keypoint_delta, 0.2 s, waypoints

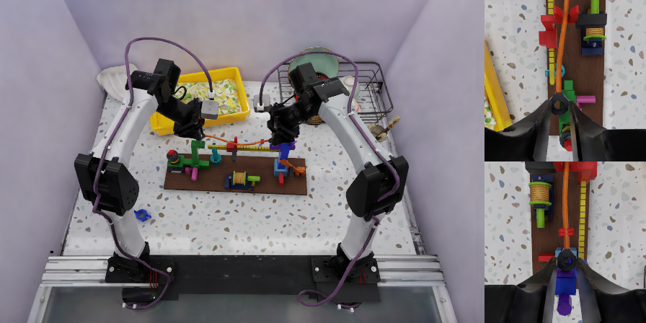R 96 754 500, -65 76 1, 3 1 100, 20. L -122 751 515, 66 75 1, -4 5 -100, 20. Camera 966, 0 87 49, 100 -1 0

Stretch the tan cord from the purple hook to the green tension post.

R501506500498497518498496489 L499504496499499512498501481
